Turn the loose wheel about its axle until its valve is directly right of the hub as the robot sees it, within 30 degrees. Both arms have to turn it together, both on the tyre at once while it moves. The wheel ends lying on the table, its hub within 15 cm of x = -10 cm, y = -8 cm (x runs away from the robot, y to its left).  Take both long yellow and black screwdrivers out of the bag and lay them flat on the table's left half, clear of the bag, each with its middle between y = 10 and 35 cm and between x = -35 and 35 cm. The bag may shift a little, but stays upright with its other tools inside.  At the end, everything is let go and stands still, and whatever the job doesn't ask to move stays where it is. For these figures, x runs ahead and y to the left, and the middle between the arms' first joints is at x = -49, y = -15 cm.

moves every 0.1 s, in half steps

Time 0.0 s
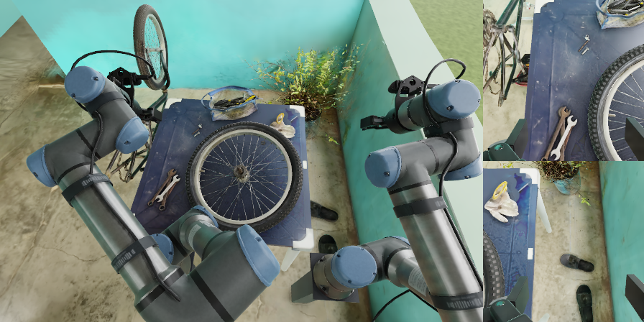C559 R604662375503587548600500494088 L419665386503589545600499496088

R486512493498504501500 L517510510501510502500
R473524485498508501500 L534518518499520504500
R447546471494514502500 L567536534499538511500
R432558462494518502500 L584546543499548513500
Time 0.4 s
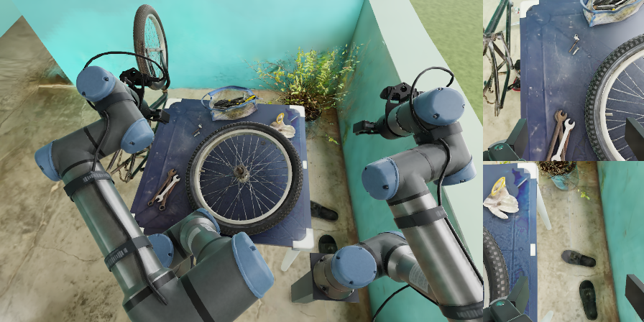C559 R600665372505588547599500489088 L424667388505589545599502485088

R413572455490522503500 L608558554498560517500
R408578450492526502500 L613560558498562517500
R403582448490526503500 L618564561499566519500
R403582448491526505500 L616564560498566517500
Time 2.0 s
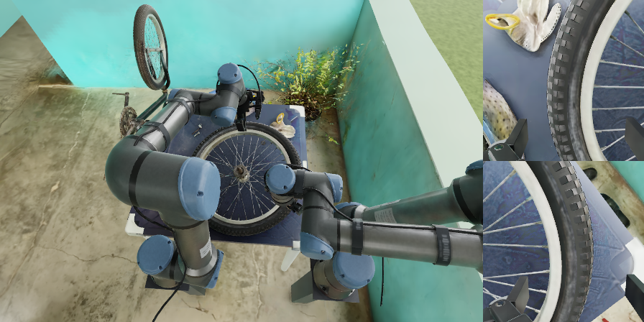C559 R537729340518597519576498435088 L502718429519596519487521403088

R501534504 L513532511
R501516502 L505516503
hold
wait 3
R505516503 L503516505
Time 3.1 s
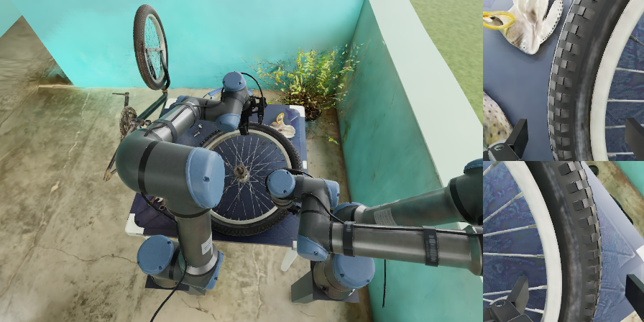C559 R539739342518597518576498435088 L505728432518596519486522403088

R508536508 L508538508
R508530506 L505532505
R507528504 L505530505
R505516503 L504518501
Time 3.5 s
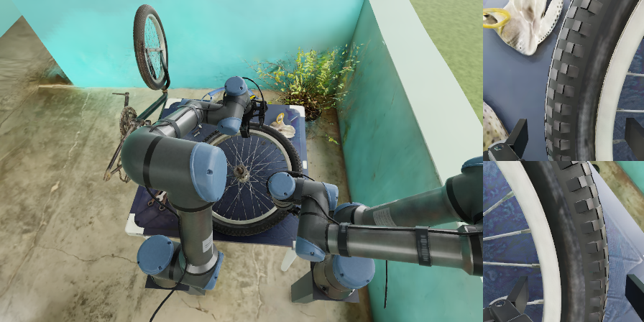C559 R541745343518597518576498435088 L506734433518596519486522403088

R502506501 L502508501
hold
hold
R500500500500500500460 L502502499498500501460
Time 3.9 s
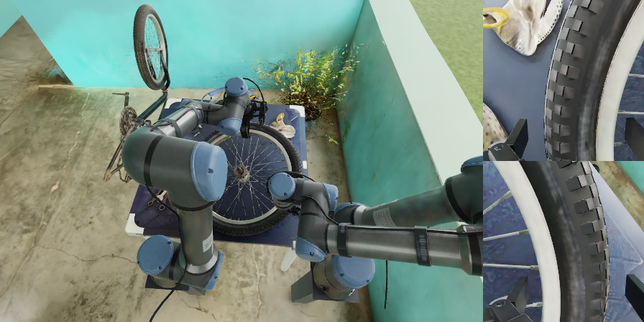C559 R541745343518597518576498435087 L506734433518596519486521403087

R500498500500500500460 L502502499498500501460
R500498500500500500460 L500500500500500500460
R500498500500500500460 L500500500500500500460
R498500501500500500460 L500500500500500500460
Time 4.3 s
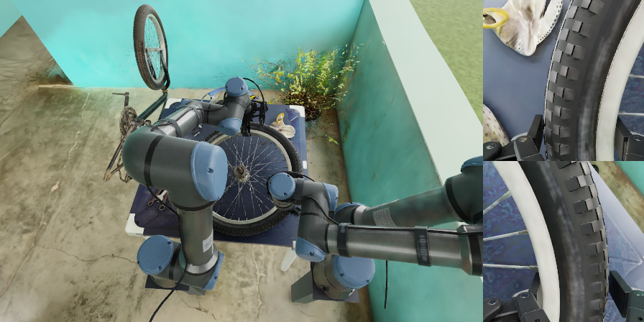C559 R541745343519597518576498435062 L507734433518597518486521403063

R498500501500500500460 L500500500500500500460
R498500501501500502460 L500500500500500500460
R501498504499500502490 L499504502498500501490
R504498507497498505490 L497508505495498503490
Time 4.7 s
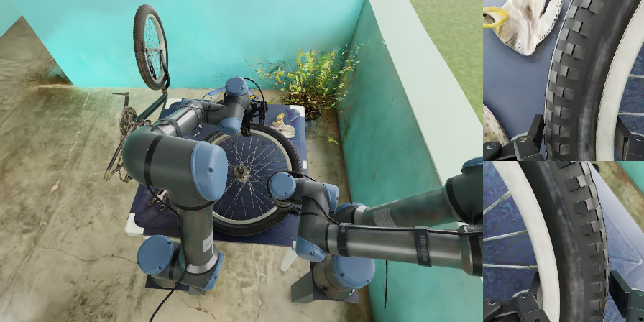C559 R541745343518597518576498435062 L506735434518597518486520403063

R515496517493492506490 L491514511491492505490
R521496525489488507490 L483518513489486507490
R531494539487480506490 L469524515487478506490
R535494546485474506490 L457524516488474508490
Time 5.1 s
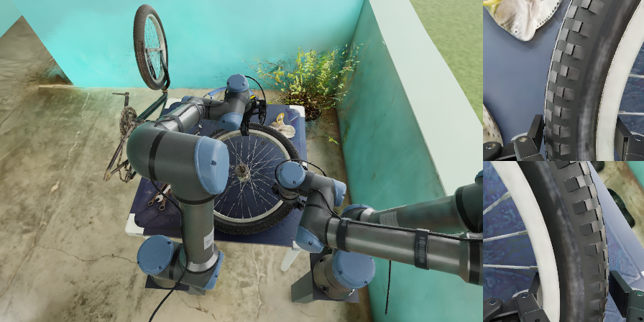C559 R545744348513598513582497442062 L503738436513598512495513401063

R542494563487466506490 L441526512487466506490
R544496571485460506490 L430524509487462506490
R544498586487456506490 L419524499487456506490
R541500590487454506490 L413522492487452506490
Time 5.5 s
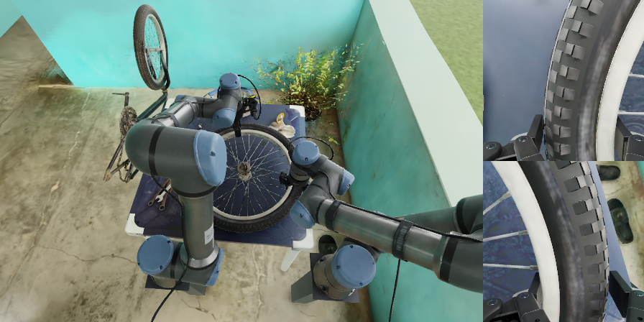C559 R553743362507600507594496465063 L490742436507600506519505402063

R531500593492452502490 L410516481492450502490
R523498593496452499490 L407510471496450499490
R512496592498452499490 L409504462498452499490
R509496593495452497490 L414506457498452499490
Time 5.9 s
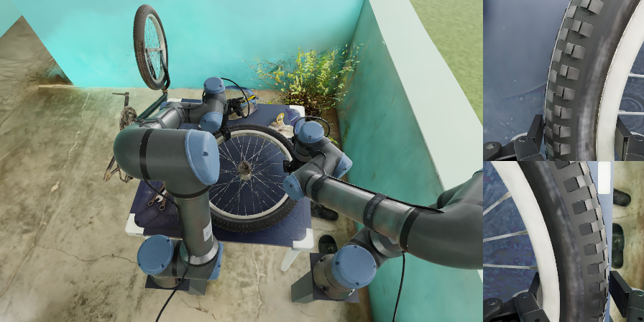C559 R557743377505600505600496492063 L476744432506600505545502411063

R500498593497452497490 L418504450498450499490
R494498593497452497490 L421504445499450498490
R485498591497452497490 L427504437498450499490
R479498591497452497490 L430506432498452499490
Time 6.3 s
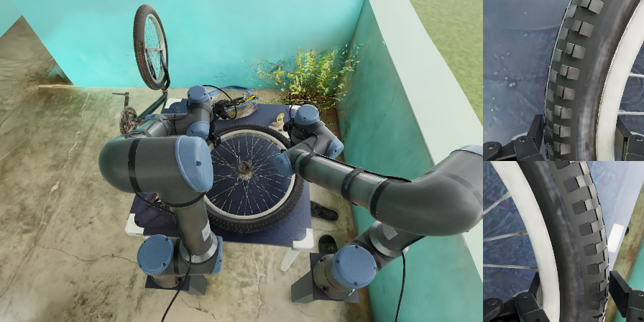C559 R555742396505600505596494526063 L460746420505600505573499431063

R470500589497452497490 L436506426498452499490
R465500586497452497490 L442506423499452498490
R458500584497452497490 L451506418498450499490
R455500580497452497490 L456506414497450497490
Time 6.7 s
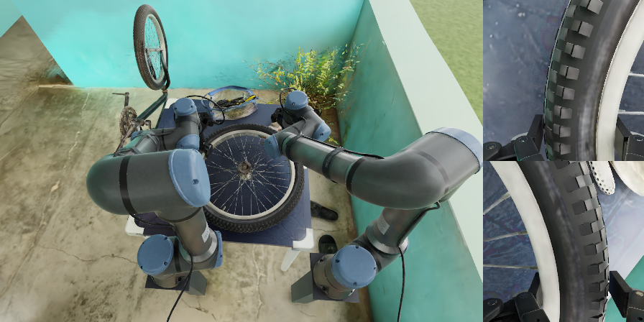C559 R548741412505600505584493555063 L451747406505600505590498457063

R448502574497452497490 L463506410497450497490
R443502571497452497490 L469506409498452499490
R435502565497452497490 L477506407498452499490
R432502562497452497490 L483506405498452499490
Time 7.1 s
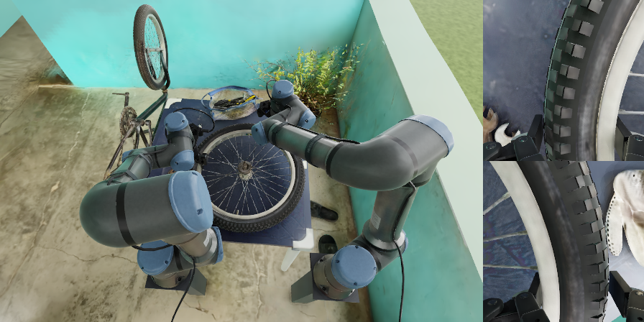C559 R536741425505600505563493577063 L446748390506600505599495486063

R426502555497452497490 L490506403498452499490
R422504550497452497490 L497506404498452499490
R418504543499452496490 L504506401496450499490
R415504539499452496490 L513506401496450499490
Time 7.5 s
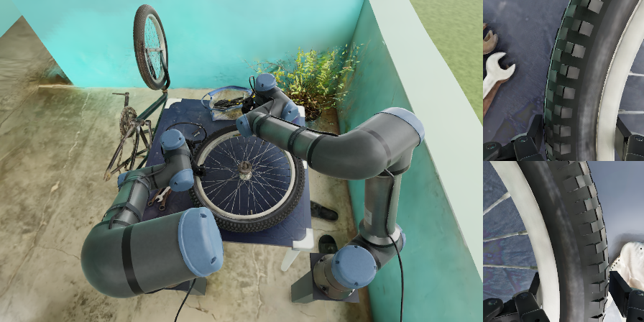C559 R521742434505600505536494593063 L446748372505600505598494517063

R413504532499452496490 L521504403496450499490
R412506526497452497490 L528504405497452497490
R411506516497452497490 L535504408497452497490
R410506512497452497490 L542506410497452497490
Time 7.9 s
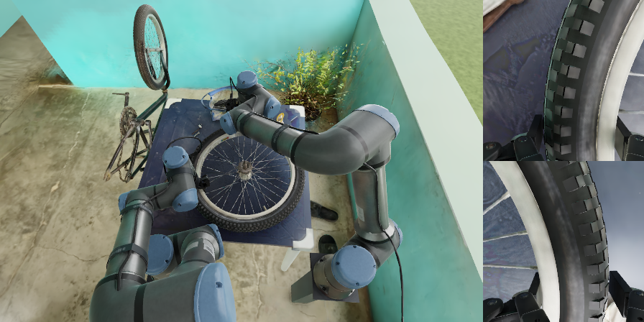C559 R504742437505600504506496600063 L452749356506600506588492547063

R409504502499450496490 L549506414496452499490
R408506498499452498490 L554504417496452499490
R410506487499452498490 L562504421495452497490
R408508483499452496490 L567504426495452497490
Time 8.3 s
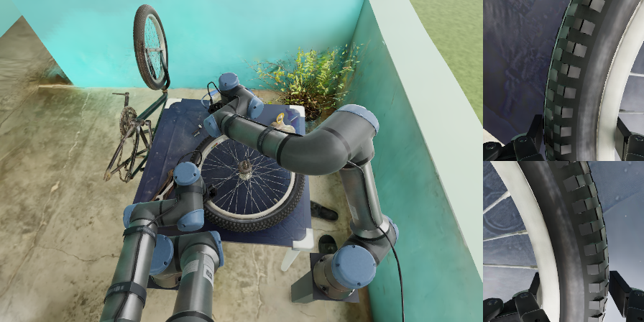C559 R487743436505600504475497597063 L462749342505600506570492571063

R412506474499450496490 L575504432495452497490
R413506470499450496490 L578502437495452497490
R417506460499452498490 L582504445497452497490
R419506454499452496490 L583504448497452497490
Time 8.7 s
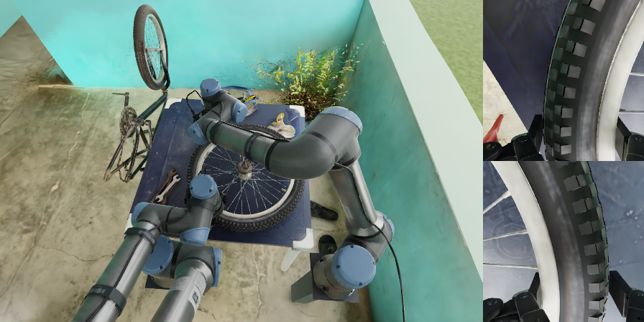C559 R473744430505600504450499587063 L474749333505600506548492588063

R426506450502454493490 L582510457500454494490
R430508447506456490490 L577516465501458489490
R440508448507462488490 L566520470505464486490
R450510451507468488490 L562520477505468486490
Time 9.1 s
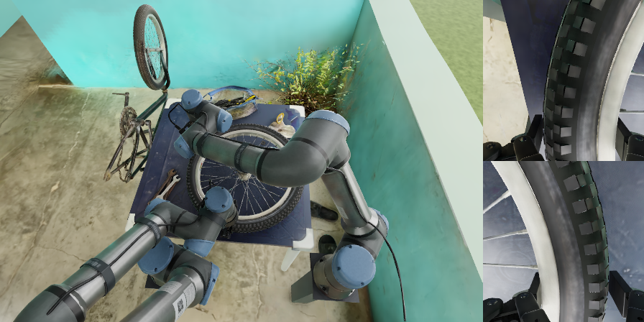C559 R460746420508599508428500569063 L488751327509599509521489597063

R462512459507474488490 L549518481505474488490
R470510465508478490490 L542518487504478491490
R479508477506486492490 L526514489502486491490
R485508483506490492490 L518514491502492493490
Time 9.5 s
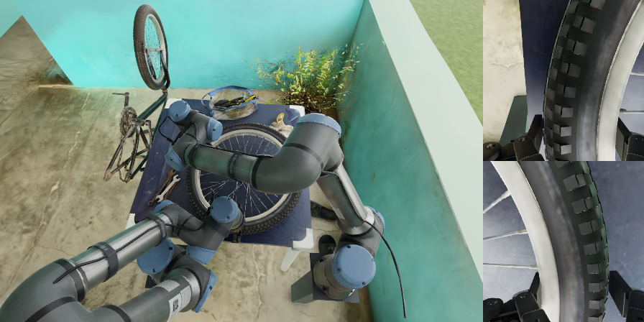C559 R454747413514598513419503558062 L496754325513598514506485599063

R491506490505494495490 L509512494502496493490
R494506493505496495490 L507514494503498495490
R497506497505498497490 L502512493503500495490
R498506499505500495490 L500512494503500495490
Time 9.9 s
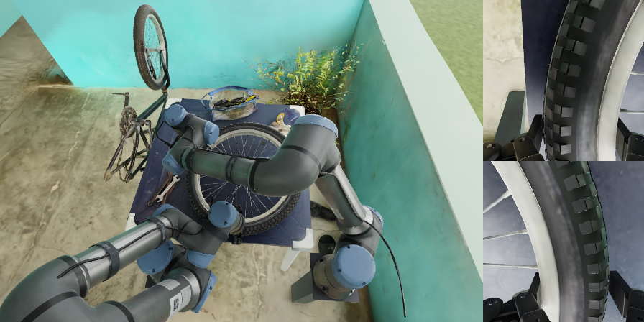C559 R453748411517597517418504557063 L497756325516597517503482598063

R500504500 L501508496
L501504496
hold
hold
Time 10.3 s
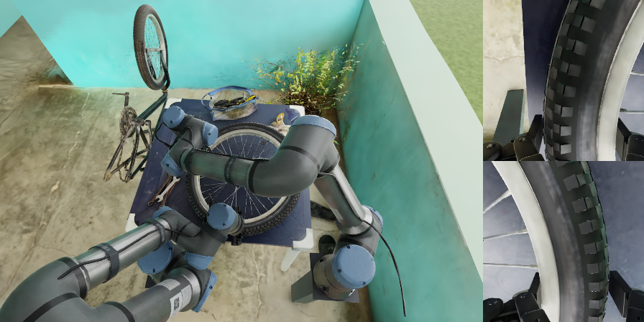C559 R453749411518597517418505557063 L497756325518597518503481598063

hold
hold
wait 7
R500500500502500499525 L501500498500500500516
R500500500502500499525 L501500498500500500516
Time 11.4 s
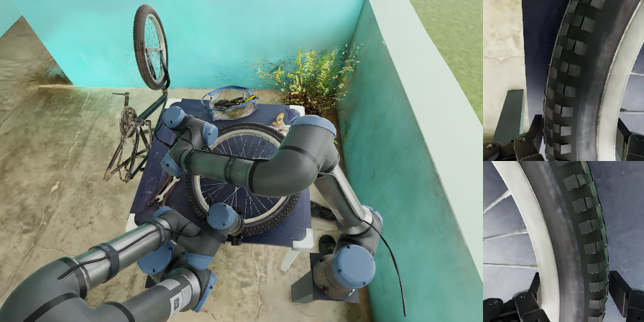C559 R453749411518597517418505557063 L497756325518597518503481598063

R500500500502500499525 L501500498500500500516
R499500498500500500519 L500500500500500500509
R497480495500500500505 L497482497
R494460491 L495466495
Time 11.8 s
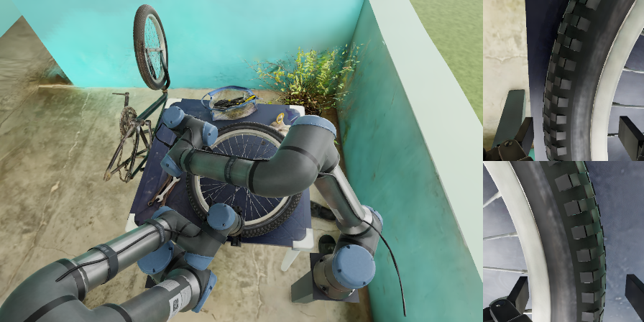C559 R453747411518597518418505557088 L496755324517597518503482598079

R488422487 L494448493
R488400485501502502500 L494446493
R520386497499518504500 L492440494
R553390513500534506500 L492440494
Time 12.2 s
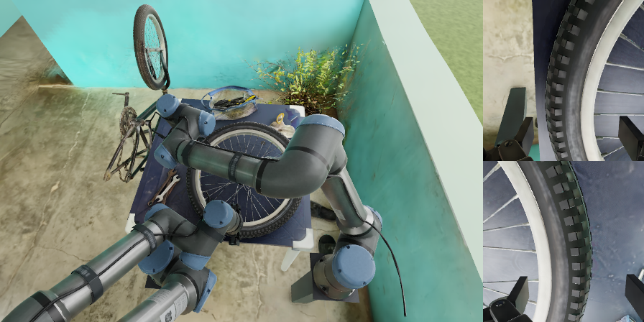C559 R452732409518597517419504559088 L495746323517597518503482598079

R596408534500552508500 L486432504
R614424546503558510500 L485426512499500498500
R630436550503562510500 L475422544499500496500
R631438547501562510500 L470424566497500495500
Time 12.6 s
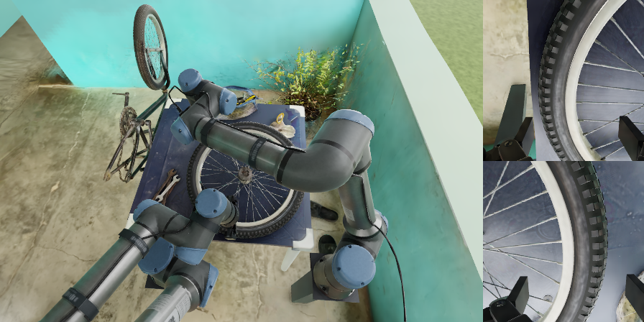C559 R471717416517598512444500583088 L493734325518597517503482598079

R634444536501564510500 L462430597496500493500
R636450529501564510500 L460436606496500493500
R642458513501562510500 L459442617496498493500
R645460506501560510500 L463444618496498493500
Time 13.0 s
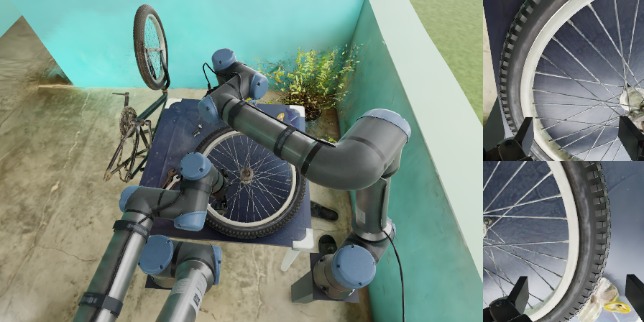C559 R499707422514599505486497599088 L485720346523596514501485599079

R647468491501560510500 L471450624495498491500
R646472487502560508500 L476456627495500491500
R647480477500558508500 L484464633494500491500
R646482473500556508500 L489468636494500493500
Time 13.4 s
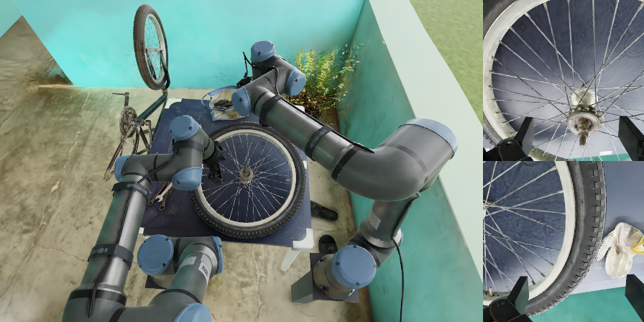C559 R526702419510599501524496597088 L481713370529595511500488599079

R644488465501554510500 L498476639494498493500
R643490461502554508500 L504480638496498493500
R644494457502552508500 L509486641495498491500
R643494455502552508500 L513488641495500491500
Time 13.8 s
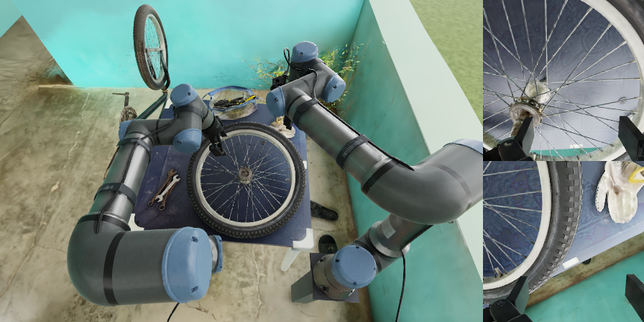C559 R549700413506600500551497586088 L481709392533594509499491600079

R632496458500546508500 L516490643495498491500
R620496461500544508500 L518492642496498493500
R590498472500532506500 L520494642496498493500
R568498477501526504500 L520494642494500493500
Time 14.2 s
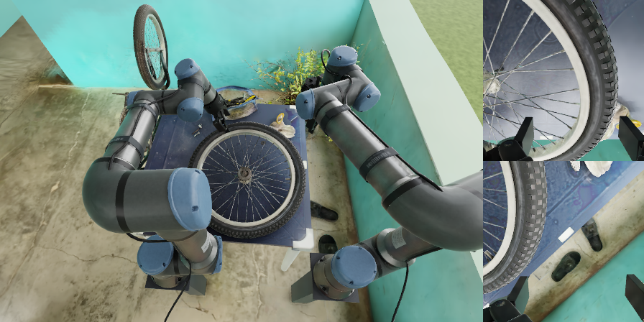C559 R571699406500600500573500568088 L484708418537593507498494600079

R532500489501512502500 L522494641494500491500
R515500494 L520494642494500491500
L525502638495498491500
L526506634496498493500
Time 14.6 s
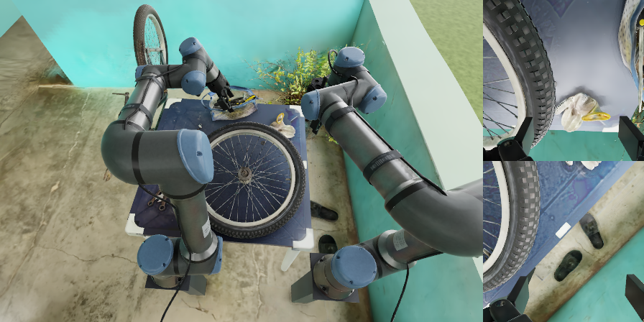C559 R575699405500600500576500565088 L488707444542591503497498600079

L533520624497498495500
L538526616497500497500
L544540602
L546544593498500499500
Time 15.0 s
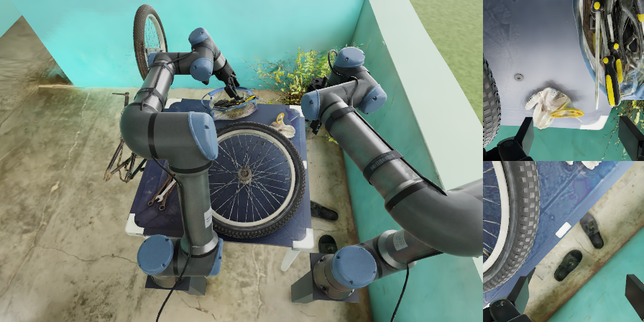C559 R575699405500600500576500564088 L494711466545589502497499600079

L542542570
L535536553
L519520524
L509510512
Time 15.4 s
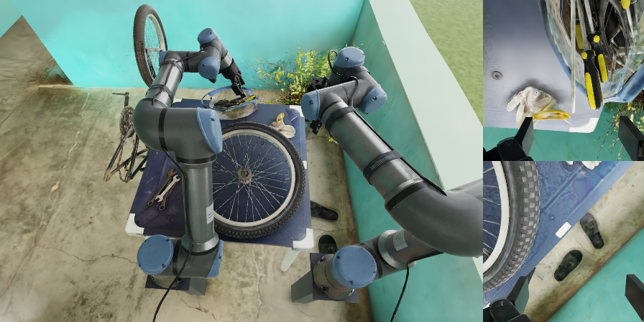C559 R575699405500600500576500564088 L500718476545589501496500600079

L502500499
hold
L506514500500500500460
L513526501500500500460
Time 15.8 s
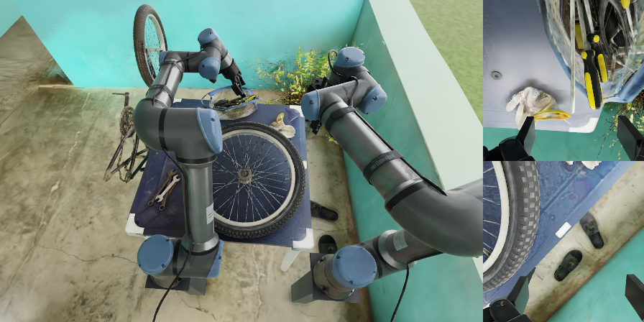C559 R575699405500600500576500564088 L501719476545589501496500600068

L517540502500500500460
L519544501500500500463
L519544501500500500480
L519542501500500500487
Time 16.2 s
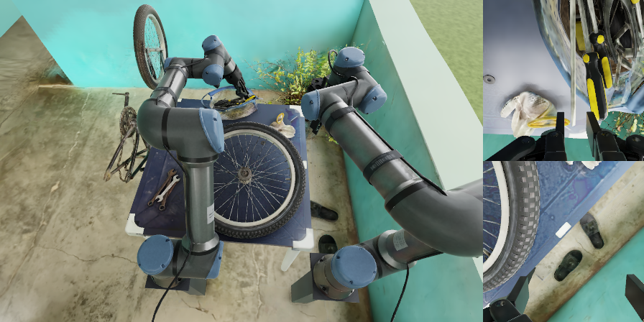C559 R575699405500600500576500564088 L504726476545589502497500600022

L517538502
L516536500
L514530498
L514526498
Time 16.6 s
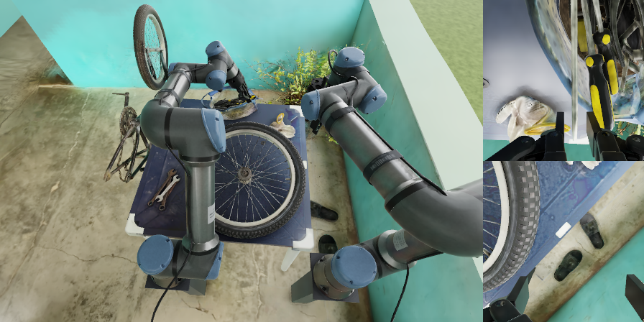C559 R575699405500600500576500564088 L506731477545589502497500600023

L508516500
L504510501
L500504500
hold
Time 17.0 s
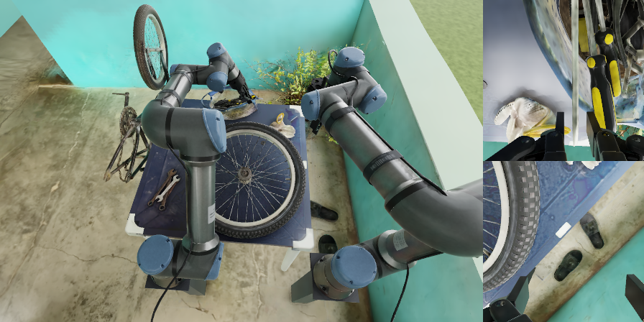C559 R575699405500600500576500564088 L507733477545589502497500600023

hold
hold
L500500500500500500478
L500500500500500500478
L500500500500500500480
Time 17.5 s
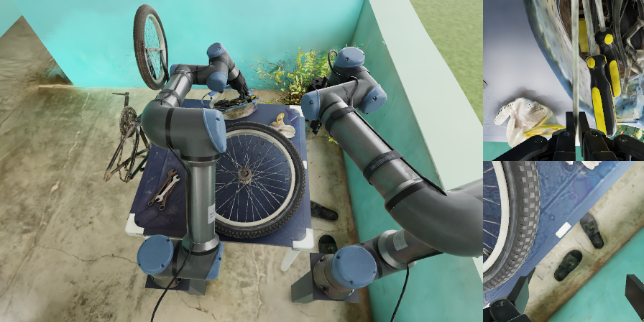C559 R575699405500600500576500564088 L507733477545589502497500600006

L500500500500500500495
L500500500500500500495
L500500500500500500495
L515490500
L529478498
L543464499
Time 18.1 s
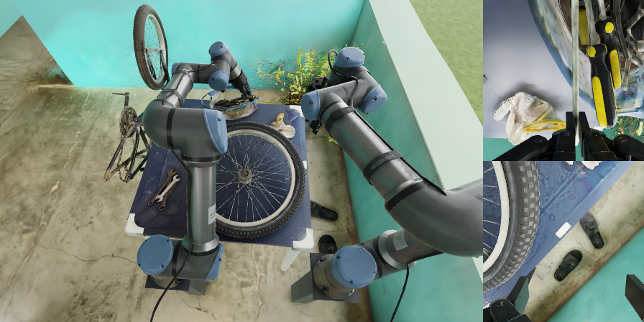C559 R575699405500600500576500564088 L510731477545589502496500600006

L548460500
L546446500500500506495
L539438500500500515495
L512426499498500530495
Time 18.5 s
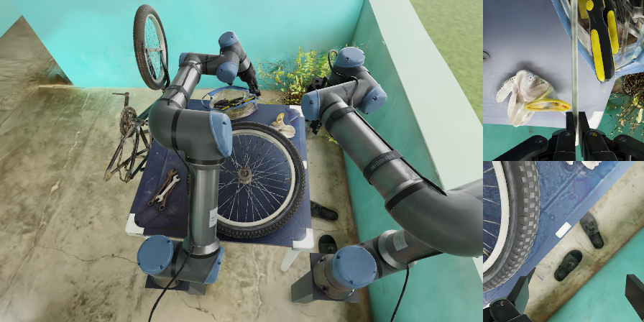C559 R575699405500600500576500564088 L518721477540592501496500600006

L491420498498500540495
L477430498498500540495
L479446499500500531495
L487474499498500517495
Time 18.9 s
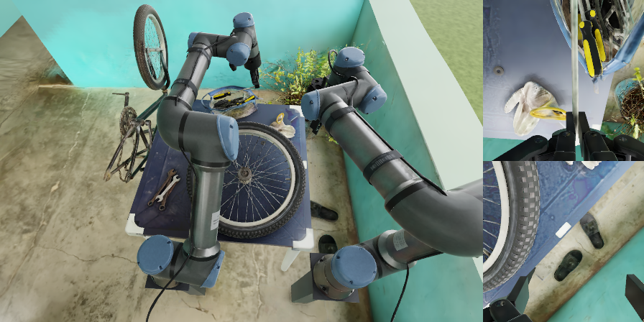C559 R575699405500600500576500564088 L515710476519598501496500600006

L494488500500500506495
hold
hold
L500494500
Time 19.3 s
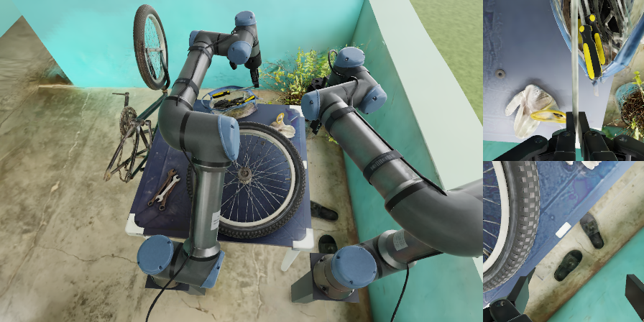C559 R575699405500600500576500564088 L514710476517598500496500600006

L500494500
L500496500
hold
hold
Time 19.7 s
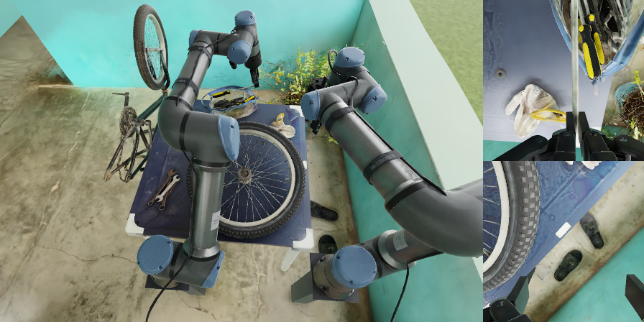C559 R575699405500600500576500564088 L514709476517598500496500600006

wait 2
L480502501499494502495
L457504503499486504495
L418508504496474507495
L396510505496468509495
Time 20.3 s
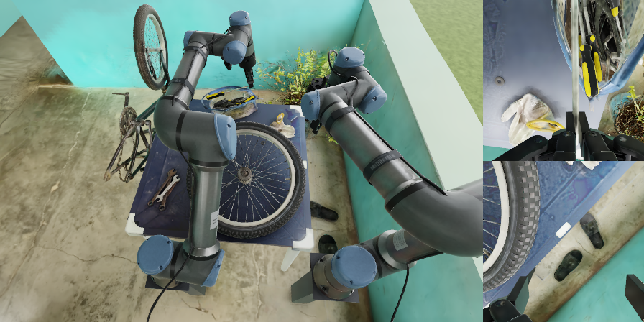C559 R575699405500600500576500564088 L505710477514599501486501599006

L371512506494460510495
L363514508495456512495
L357514508493454512495
L357514508493456512495
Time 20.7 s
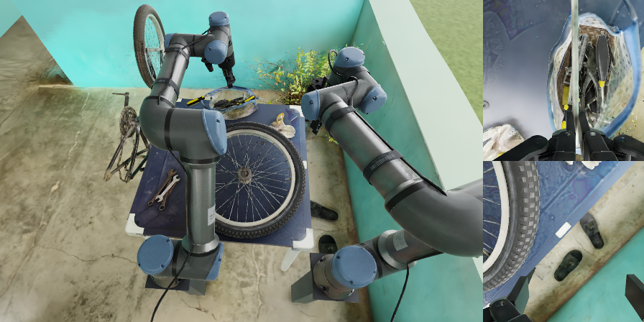C559 R575699405500600500576500564088 L480712478507600500460503592006

L357516506493456512495
L357518506493454512495
L358524505493452512495
L361530507495452512495
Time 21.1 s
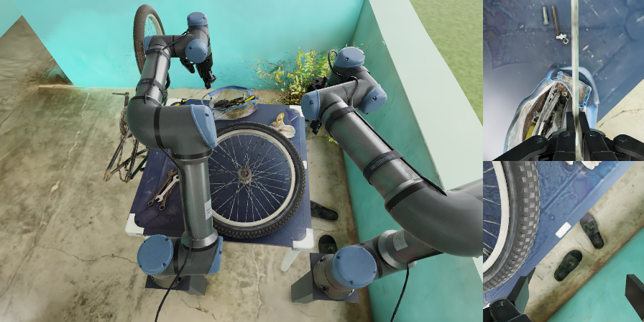C559 R575699405500600500576500564088 L457714479501600498438502579006

L367546507494452510495
L372556508494452508495
L384572507495450505495
L390582507495448505495
